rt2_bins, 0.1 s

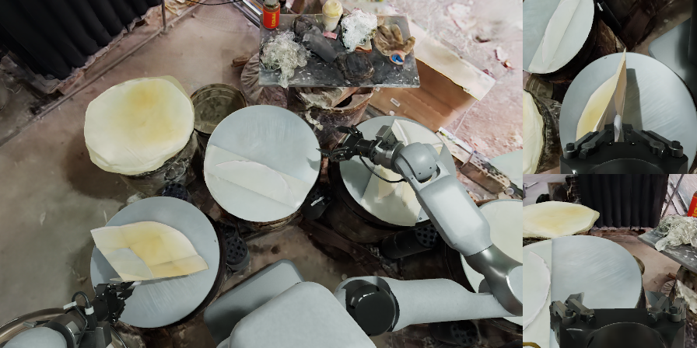R 419 -448 922, 76 31 -58, 37 -93 -1, 88. L 319 228 1000, 25 -40 -88, -84 37 -41, 9. Camera 127 -31 1899, 29 -18 -94, -52 -85 0

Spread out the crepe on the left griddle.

0 128 128 128 128 128 128 0 132 127 138 126 124 128 255
